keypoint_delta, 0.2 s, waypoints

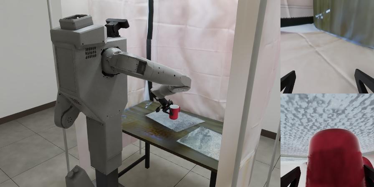R 263 826 1826, 67 71 -24, 33 1 94, 89. L -186 663 1901, 52 60 61, -37 80 -47, 89. Camera 885, 0 34 94, 100 0 0

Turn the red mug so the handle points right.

R494470504489509499492508508 L500500500502496502498504498
